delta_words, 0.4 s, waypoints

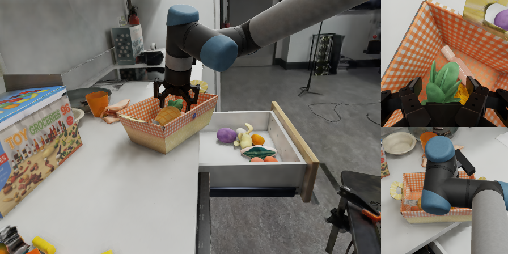R -62 296 724, -15 94 29, 98 18 -8, 69. Camera 557, -2 45 89, 100 4 0

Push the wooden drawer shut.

R right 15 up 58 near 12 tipaway 0 open 1
